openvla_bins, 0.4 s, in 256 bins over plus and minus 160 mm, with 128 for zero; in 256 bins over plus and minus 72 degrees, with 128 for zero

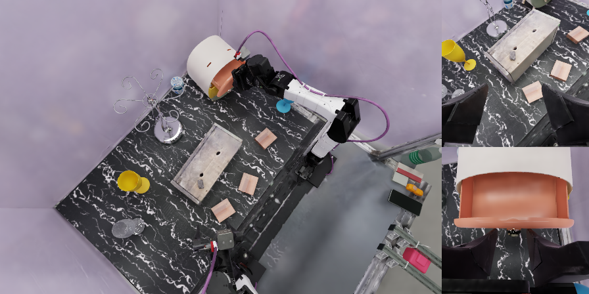R 76 -291 962, -55 -41 72, 74 -64 20, 50. L -26 254 715, -21 -80 56, 98 -12 19, 91. Camera 1056, 1 -28 -96

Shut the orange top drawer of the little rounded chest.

107 105 134 126 130 128 141 153 130 166 114 132 153 255
